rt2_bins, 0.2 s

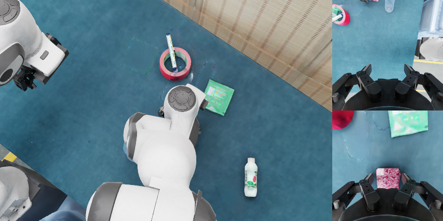R 450 -85 28, 1 0 -100, -1 -100 0, 73. L 328 257 307, -3 2 -100, -100 0 3, 85. Camera 184 -212 1374, 21 14 -97, 55 -84 0

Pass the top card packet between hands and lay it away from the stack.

0 128 128 128 128 127 128 158 128 128 128 128 128 128 0
